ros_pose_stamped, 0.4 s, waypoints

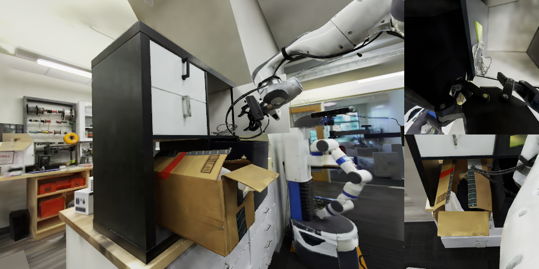R 690 -349 457, 87 -32 -38, 35 -13 93, 88. Camera 367 522 356, 57 -82 6, -82 -57 -5
pose: {position: {x: 0.6896, y: -0.3486, z: 0.4569}, orientation: {x: 0.682, y: 0.473, z: 0.321, w: 0.457}}
gripper: {position: 0.0882}

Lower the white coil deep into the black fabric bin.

pose: {position: {x: 0.7612, y: -0.3739, z: 0.4419}, orientation: {x: 0.682, y: 0.471, z: 0.319, w: 0.460}}
